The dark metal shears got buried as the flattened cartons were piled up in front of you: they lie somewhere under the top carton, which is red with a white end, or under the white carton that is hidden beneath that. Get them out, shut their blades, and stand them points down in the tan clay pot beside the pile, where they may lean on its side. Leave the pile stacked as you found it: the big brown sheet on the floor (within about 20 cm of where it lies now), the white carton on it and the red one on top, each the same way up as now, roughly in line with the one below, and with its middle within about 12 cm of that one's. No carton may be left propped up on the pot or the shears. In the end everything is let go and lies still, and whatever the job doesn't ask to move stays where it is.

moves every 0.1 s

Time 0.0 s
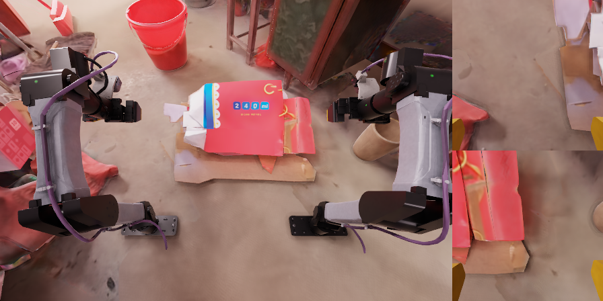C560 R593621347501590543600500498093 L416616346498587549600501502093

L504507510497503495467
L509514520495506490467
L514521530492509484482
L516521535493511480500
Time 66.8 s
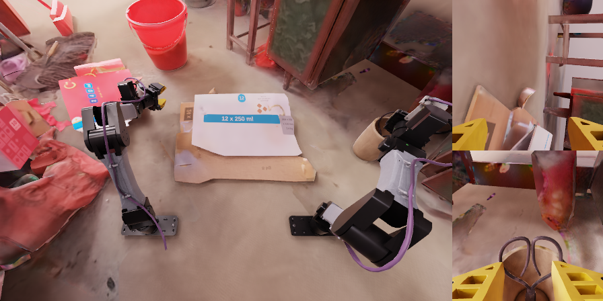C560 R648623352564529571574499433032 L424662423551534579521406527058

L468443482503476502500
L468446480504476502500
L468448476505475502500
L478450484507483502500
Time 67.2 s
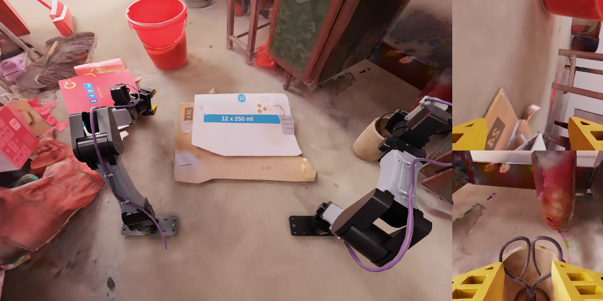C560 R648623352564529571574499433032 L415662414530543585513410540058

L478450484508483502500
L477451481509482502500
L482453482509485502500
L479450482510484503500
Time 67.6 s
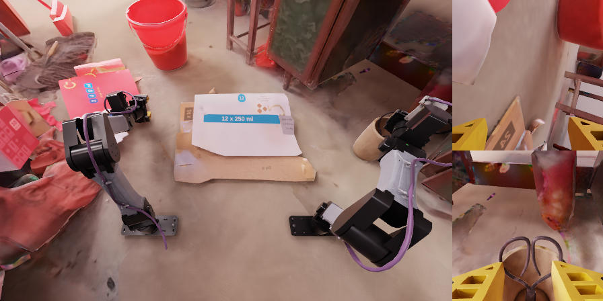C560 R648623352564529571574499433032 L408663406515548586505412548058

L477449482511482504500
L481451484511485504500
L480454481512484504500
L479456479512483504500
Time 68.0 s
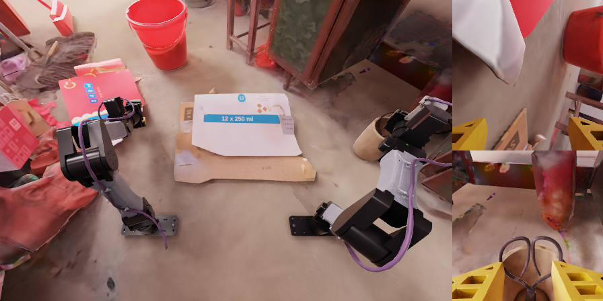C560 R648623352564529571574499433032 L402665398500552585497415552058

L481459478512484504500
L479456480514483505500
L477455480515483506500
L478455482515484506500
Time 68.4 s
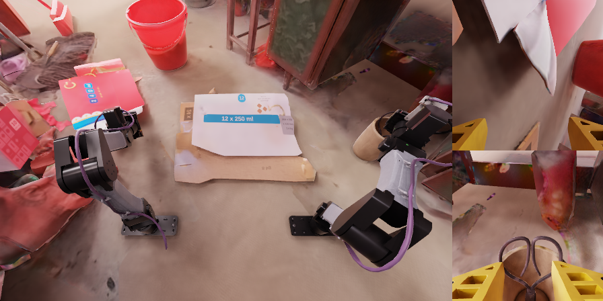C560 R648623352564529571574499433032 L397669386485557581487418555058

L478457481515483507500
L479458480515483507500
L480460479515483507500
L479461478516482507500
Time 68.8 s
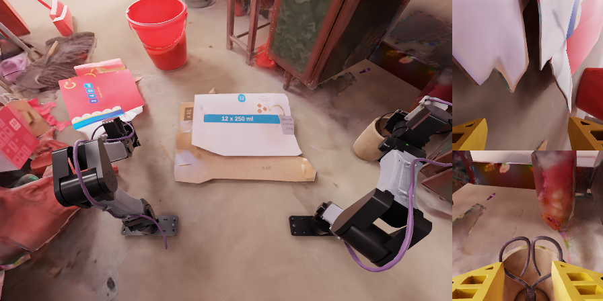C560 R648623352564529571574499433032 L392673375470559575479419555058

L479463478516482508500
L480464477516482508500
L477467478516482508500
L475468479516481508500
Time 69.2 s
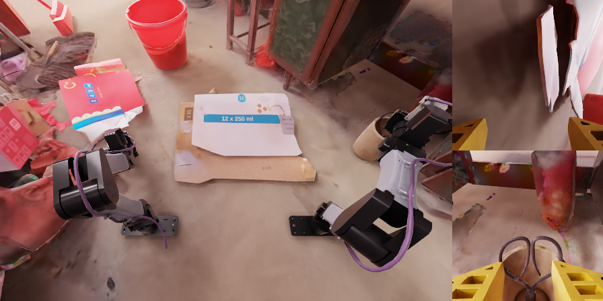C560 R648623352564529571574499433032 L388677362456559568471419552058

L477467486516484508500
L475469506516489508500
L471471524517493508500
L470475536516496508500
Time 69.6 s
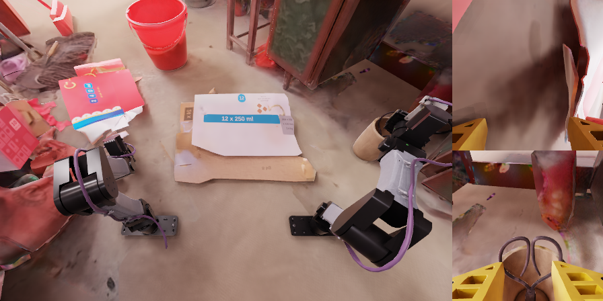C560 R648623352564529571574499433032 L382681357446558561466419547058

L472474541516499508500
L500500500500500500500
L500500500500500500500
L510502493498502498500
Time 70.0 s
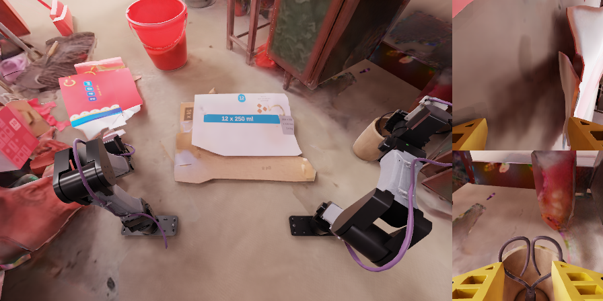C560 R648624352564529571574499433032 L378681359442554561467416543058

L508501497498503498500
L508501497498503498500
L508502497497503498500
L512497493497503498500
L516492489497503498500
L517485489499503499500
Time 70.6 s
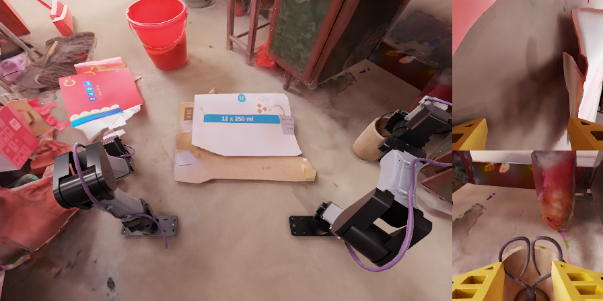C560 R648624352564529571574499433032 L379682356443557559465418545058

L515479494
L510471509506504502500
L504464521510504504500
L498458529514504506500
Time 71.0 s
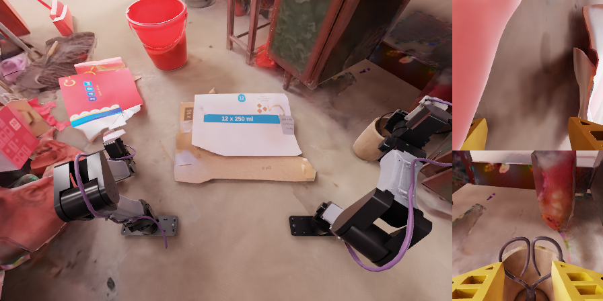C560 R648623352564529571574499433032 L383682353446561558464421549058

L496451536517505507500
L495451535517505507500
L496453533517505506500
L498458529515505506500
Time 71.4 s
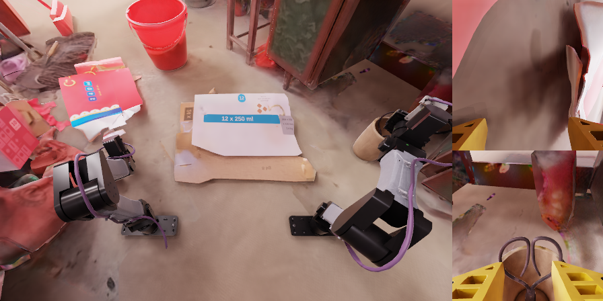C560 R648623352564529571574499433032 L382680355446559560465419548058

L498459528515504506500
L497459527515504506500
L497459527515504506500
L498462524514504506500
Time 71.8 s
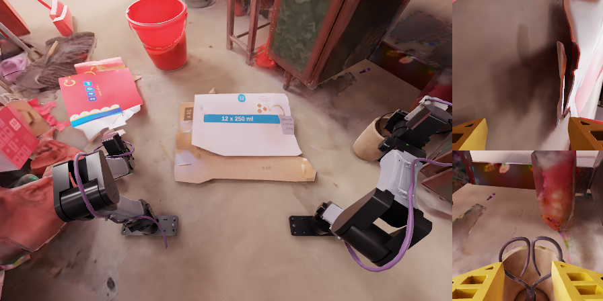C560 R648623352564529571574499433032 L382676358446555563467417544058

L499470518511503505500
L499479510507502503500
L499489504503501502500
L499495501
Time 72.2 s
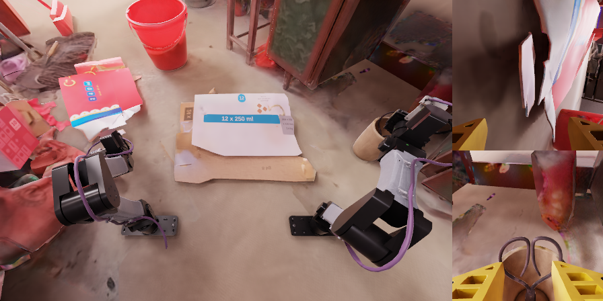C560 R648623352564529571574499433032 L382670362445548569470412538058

hold
hold
hold
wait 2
L493505503500499500500
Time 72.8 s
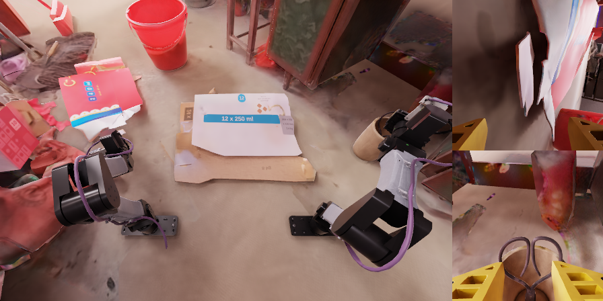C560 R648623352564529571574499433032 L382669362445548569471412538058

L487508507501498501500
L482512512
L479517513500497501500
L480516515
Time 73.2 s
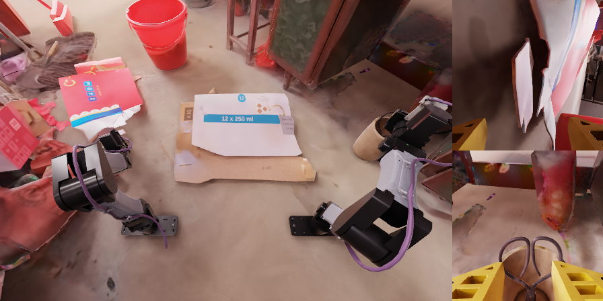C560 R648623352564529571574499433032 L377672366444547568471412537058

L482514517
L483513516
L484513514
L487514511
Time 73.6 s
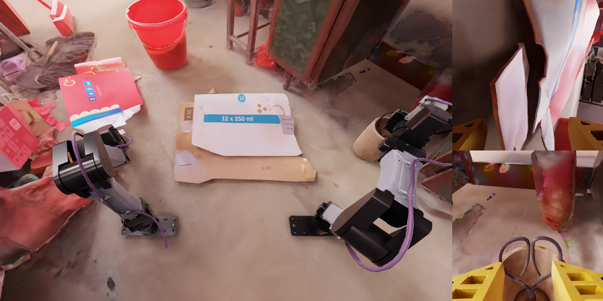C560 R648623352564529571574499433032 L373674371443546569472411536058

L491513506
L493513503
L493514503
L492515504
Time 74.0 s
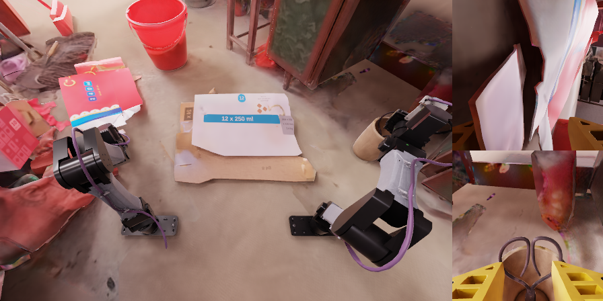C560 R648623352564529571574499433032 L371675374443545569473411535058

L492516504
L492516503
L493516502
L495515500
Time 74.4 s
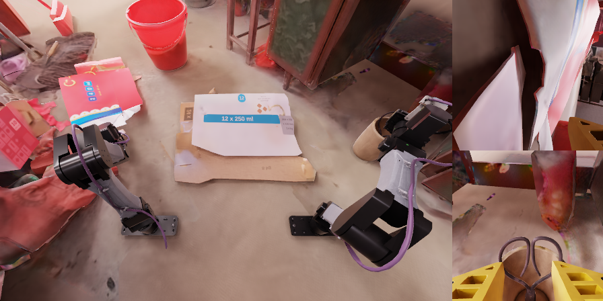C560 R648623352564529571574499433032 L369676376443545569473410535058

L497514498
L497513497
L497513497
L497513497
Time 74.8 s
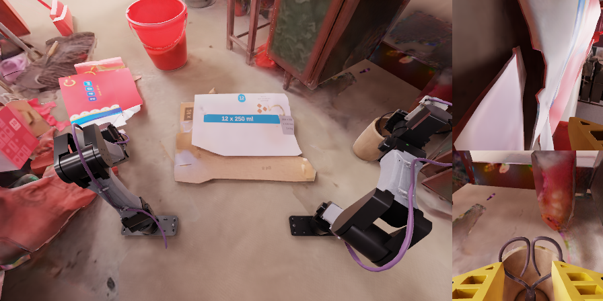C560 R648623352564529571574499433032 L369677376443545569472411535058

L498512497
L499507498
L500502499
hold
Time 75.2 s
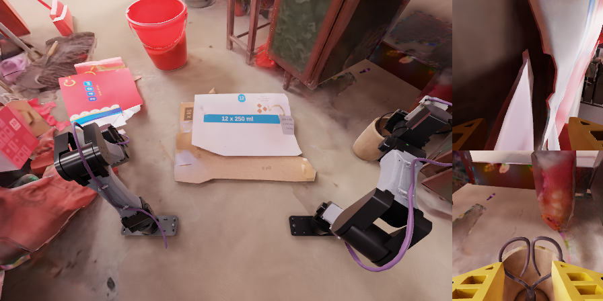C560 R648623352564529571574499433032 L368679375443546568472411536058

hold
hold
hold
L500502499500500500460
L500501499500500500460
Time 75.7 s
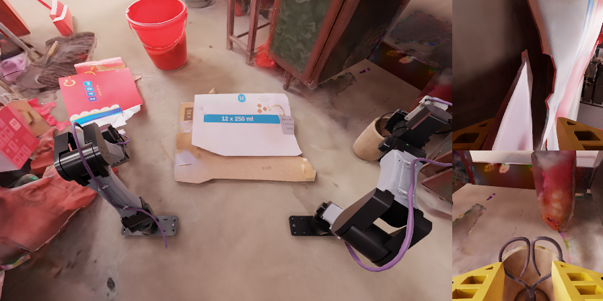C560 R648623352564529571574499433032 L368679375443546568472411536040

L500502499500500500461
L501502499500500499481
L501502499500500500495
L504507498497501499500
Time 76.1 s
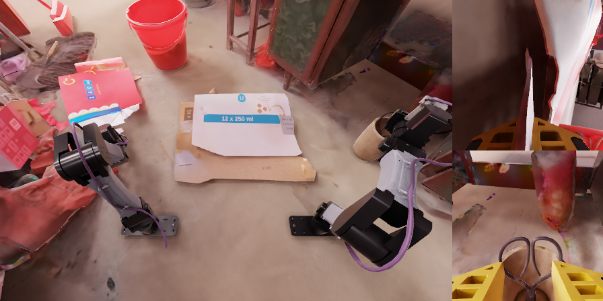C560 R648623352564529571574499433032 L367677376442544569472410533002

L504507498497501499500
L504507498497501499500
L502495493498501505499
L500482487499500511499
L499468482501500517499
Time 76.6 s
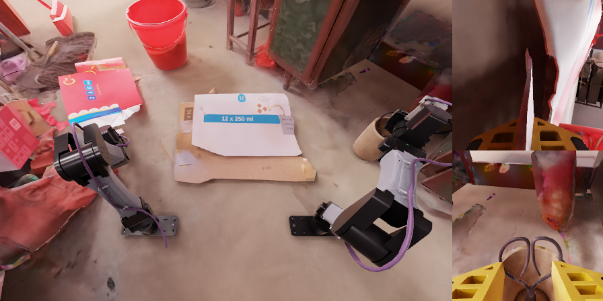C560 R648623352564529571574499433032 L368677374442542569474409533002

L496453479503500522499
L493442480505499526499
L490434482508499528499
L489428482510498527499
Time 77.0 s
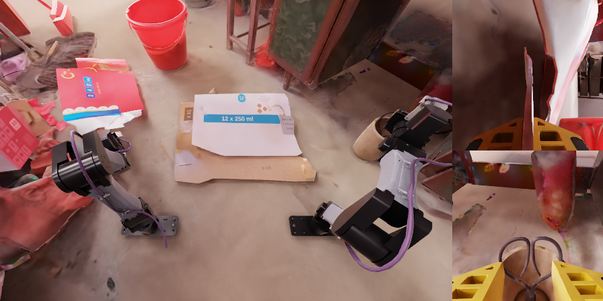C560 R648623352564529571574499433032 L370671367438535570491408538002

L488420483514497526499
L488426490516497521499
L490414489521497518499
L492422494522498514499
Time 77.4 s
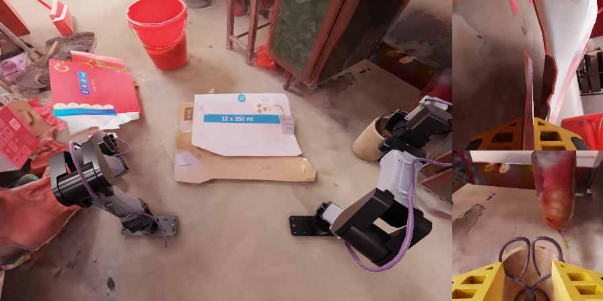C560 R648623352564529571574499433032 L368663362434528570504408540002

L495409488525499514499
L496421492524500512499
L500414486524501511499
L501428491522501509499
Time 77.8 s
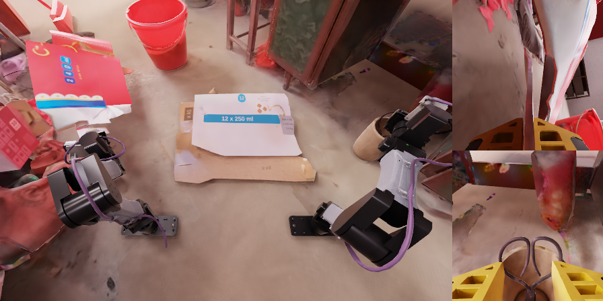C560 R648623352564529571574499433032 L367650359432517572510406532002

L503418485523502508499
L505408481525503509499
L504419484522502507499
L505408483525503509499
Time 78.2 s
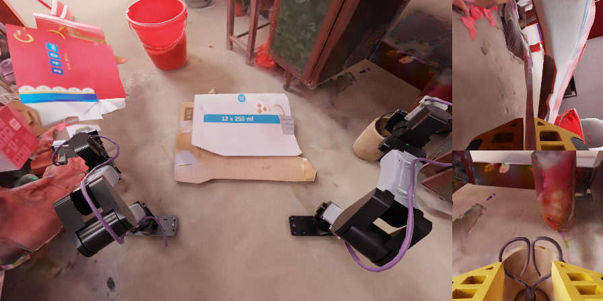C560 R648623352564529571574499433032 L368639353433510573513404525002

L504422490523503507499
L505411485524504508499
L505417489524503508499
L505423491523502508499
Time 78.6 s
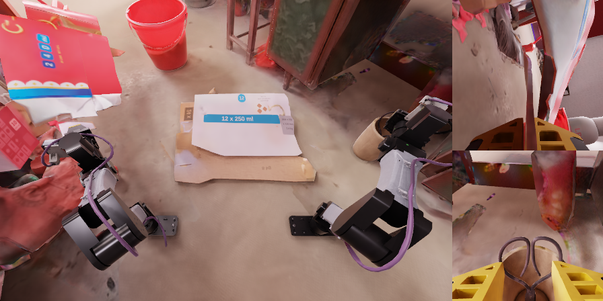C560 R648623352564529571574499433032 L368631350434507575514403521002

L507410487525503509499
L506418487523503509499
L506421488523502509499
L507429492522502510499
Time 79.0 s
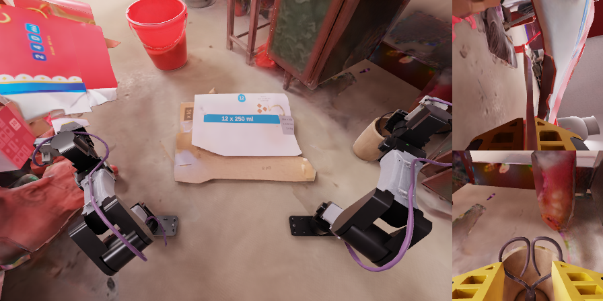C560 R648623352564529571574499433032 L368625349435503576514402517002

L510421485521506509499
L510423485521506509499
L510423486521505510499
L511428492521504511499
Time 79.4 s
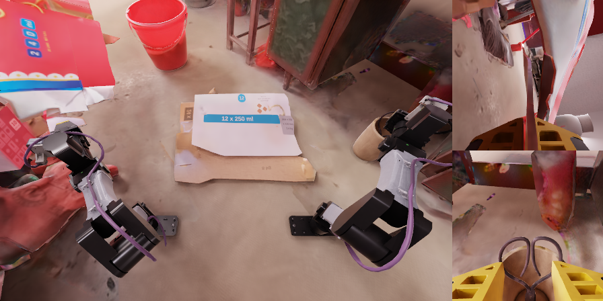C560 R648623352564529571574499433032 L368622347437502577514402514002

L514420485520508511499
L512423484520507510499
L512424485520505511499
L515429491520504511499
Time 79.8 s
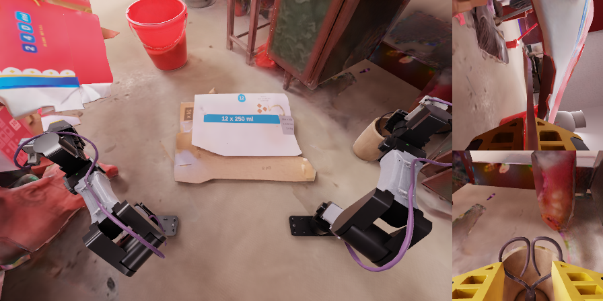C560 R648623352564529571574499433032 L368617344439500579514402511002

L517444492514511510499
L518454489509516509499
L519459488506520509499
L522460491505521510499
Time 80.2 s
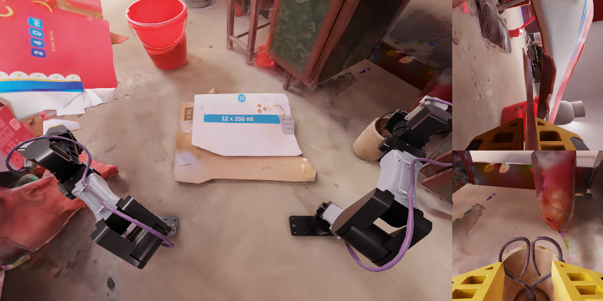C560 R648623352564529571574499433032 L368620341447505585510401513002

L525459496505521511499
L525455500507517513499
L521456500507515513499
L517458499506512512499
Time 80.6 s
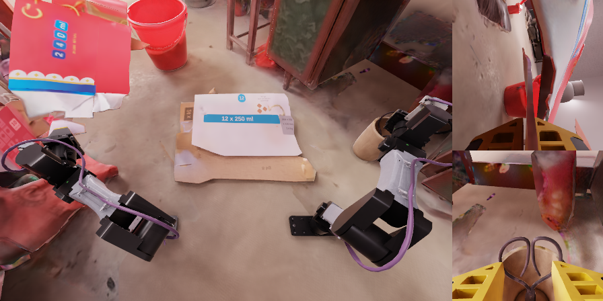C560 R648623352564529571574499433032 L372621341461507592512402513002

L513461496505511511499
L512464497504510511499
L511468497503511510499
L511470498503510509499
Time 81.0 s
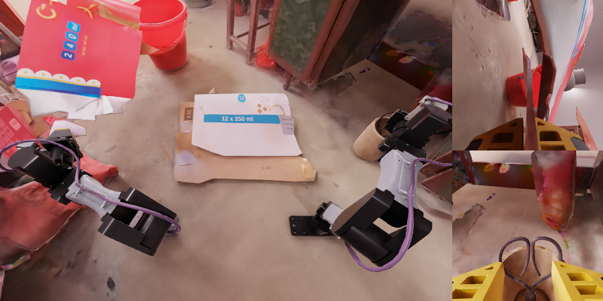C560 R648623352564529571574499433032 L373621340467509594514402514002

L509468499504507509499
L509466499506505509499
L507465499506504509499
L506464499507503509499
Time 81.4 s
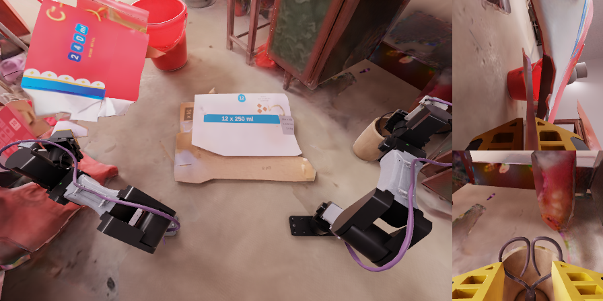C560 R648623352564529571574499433032 L374622339472510595514402515002

L505464499507502509499
L505464499507502509499
L504467499506501508499
L504473499505501507499
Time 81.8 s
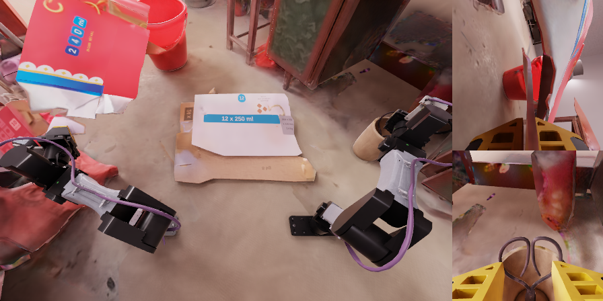C560 R648623352564529571574499433032 L374617340473507596519402512002

L504482498504500505499
L502490499503500503499
L500497499
L498501500
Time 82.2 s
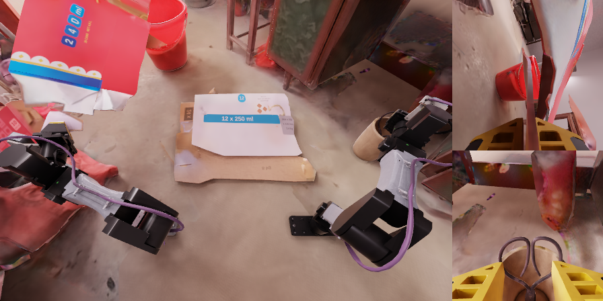C560 R648623352564529571574499433032 L376612339474502597523403508002

L498504500
L498505500
L498505500
L498505500
L498505500
L499505500
L499504500
L499504500
L501501511495505499499
L504497523492510499499
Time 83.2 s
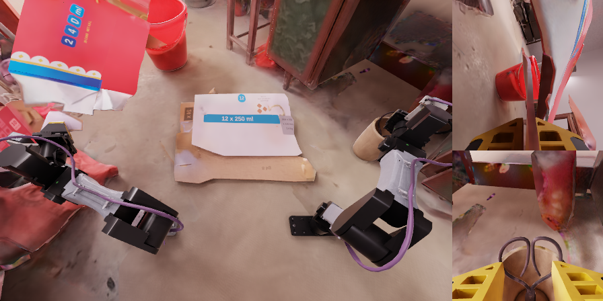C560 R648623352564529571574499433032 L375612340475503597523403509002

L506492535488516499499
L512489542486521500499
L511495529489516500499
L516501528488518499499
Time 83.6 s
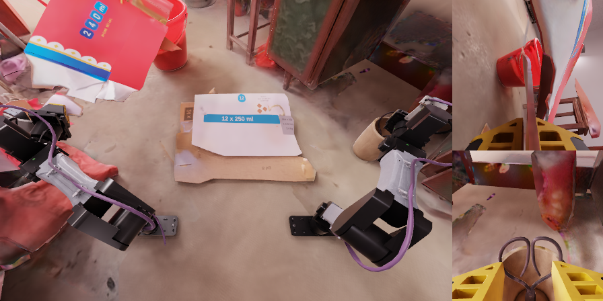C560 R648623352564529571574499433032 L375607351489512599526405515002

L522505530487521498499
L519503526489518498499
L526503528490521498499
L530503528489524497499
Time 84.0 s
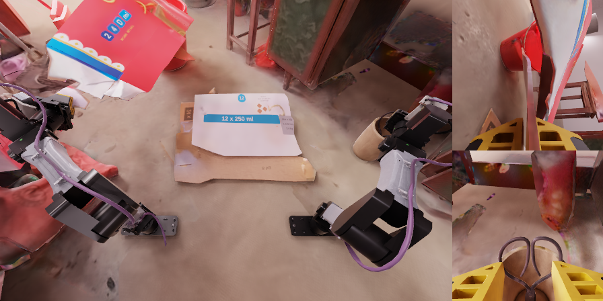C560 R648623352564529571574499433032 L378607360502522597529407521002

L525502523491521497499
L532504524492524497499
L538508523491526496499
L533505519493522496499
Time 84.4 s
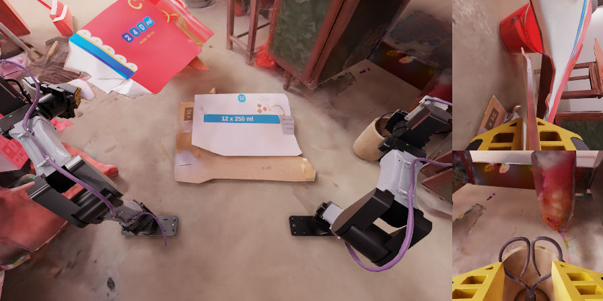C560 R648623352564529571574499433032 L382606370518531594535409523002

L539507521493525495499
L544508520492527494499
L538505517494524494499
L544509516494526492499
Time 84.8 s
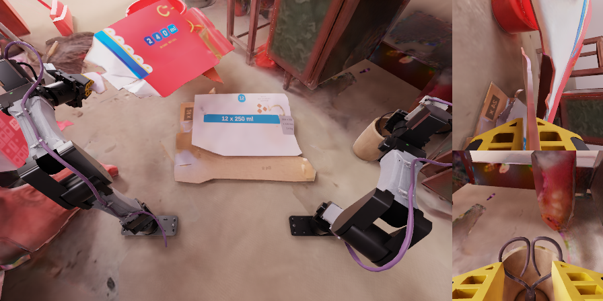C560 R648623352564529571574499433032 L389608378533537587541412522002

L548512513493527491499
L543508511495524491499
L549511512495526490499
L552513509494527488499
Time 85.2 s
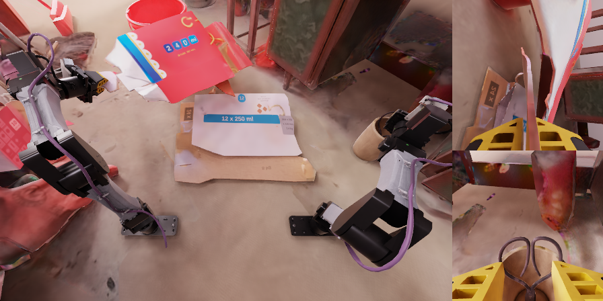C560 R648623352564529571574499433032 L397611385546542578546413520002

L548510508495525488499
L552513506495526487499
L554516503494526486499
L553513502495525486499
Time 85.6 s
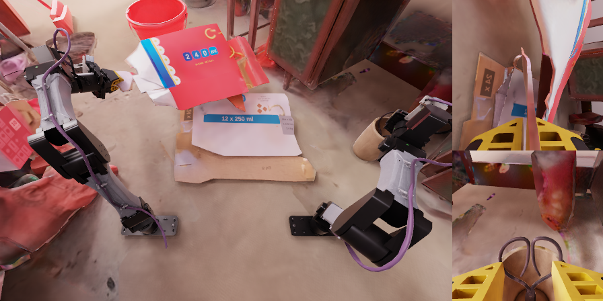C560 R648623352564529571574499433032 L405616390557545568550415515002

L555515501494526485499
L556517498494525484499
L555517498493525483499
L557519494492524482499
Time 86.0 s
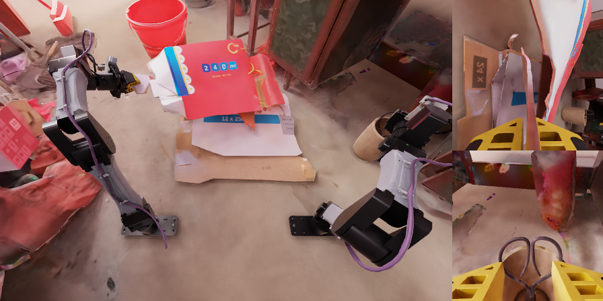C560 R648623352564529571574499433032 L418624395570548553553415506002

L556518493492523481499
L557518490492523480499
L546509489493518480499
L543511488492516480499
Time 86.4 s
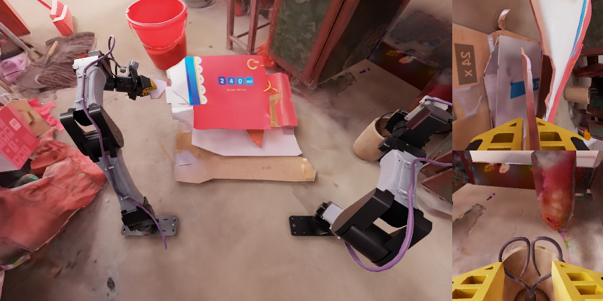C560 R648623352564529571574499433032 L428632398578548539553415499002

L543514486491515480499
L546519487491516480499
L539516487490514481499
L534523486489511482499
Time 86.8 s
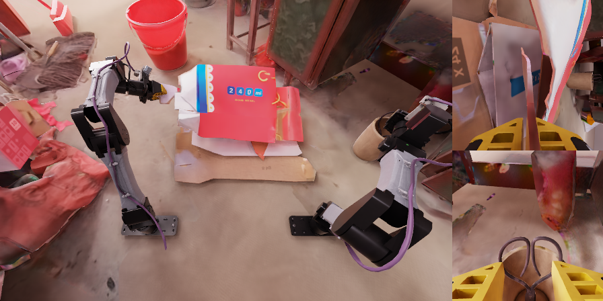C560 R648623352564529571574499433032 L437640398583547529551415492002

L526527485489508483499
L523531485490506484499
L520525487492505485499
L516525490494504488499
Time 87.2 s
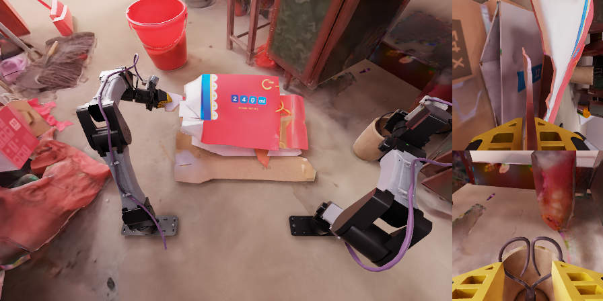C560 R648623352564529571574499433032 L440649396585546524549413495002

L515523491496504490499
L515525491496504492499
L514521491496504493499
L513519492496504495499
